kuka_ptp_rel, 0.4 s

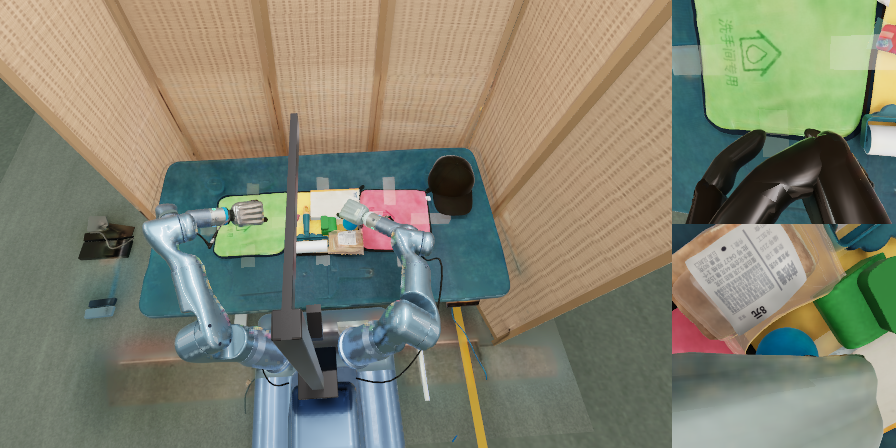R joints 70 -98 -27 -40 -78 51 10, 518 -137 39, 0 4 -100, 55 83 3, 66, tips -15 89 124, -26 143 138, -35 86 99, -47 84 79, -64 80 72. L joints -78 -70 49 -60 96 80 6, 475 223 185, 17 18 -97, 2 -98 -18, 30, tips 27 95 109, 50 125 129, 46 83 83, 57 81 65, 70 83 52. Camera -168 -48 1265, 48 -2 -87, -5 -100 0

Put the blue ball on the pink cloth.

R: PTP_REL {A1 4.97, A2 13.31, A3 1.47, A4 -20.30, A5 2.72, A6 1.51, A7 -7.76}
R: GRIP(73.9)
L: GRIP(35.8)
